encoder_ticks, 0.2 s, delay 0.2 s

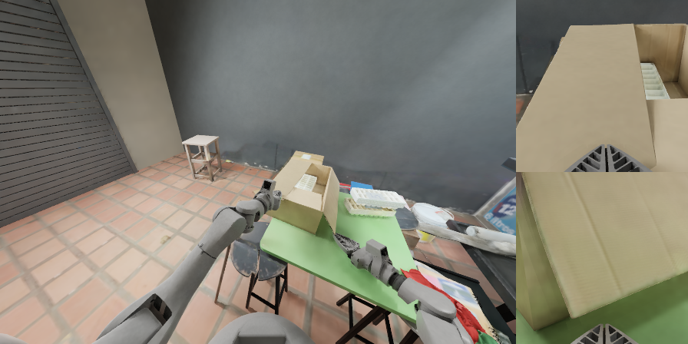R joints -66 -5 36 -85 1 8 58, 509 -360 32, 89 38 -25, 39 -92 0, 0. L joints 38 12 32 -114 -25 49 14, 648 -87 186, 81 -44 -37, -48 -88 0, 0. Base. Camera 43 23 665, 86 0 -50, 0 -100 0
1296,1992,2458,1083,2061,2141,2711,0,2477,2185,2415,749,1767,2601,2211,0,0,0,2048

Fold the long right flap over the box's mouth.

1304,2000,2437,1069,2050,2124,2690,0,2478,2186,2416,753,1765,2607,2209,0,0,0,2048
